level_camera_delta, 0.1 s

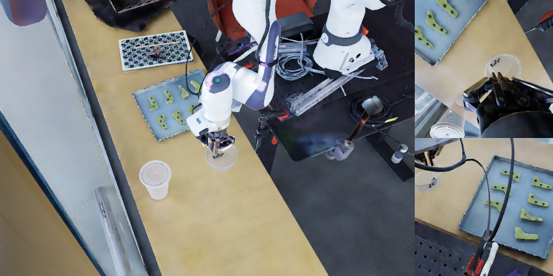R 25 1167 776, 0 100 0, 96 0 -29, 12. Camera 1241, 0 82 58, 100 0 0

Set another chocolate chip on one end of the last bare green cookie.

R507513502505500518505
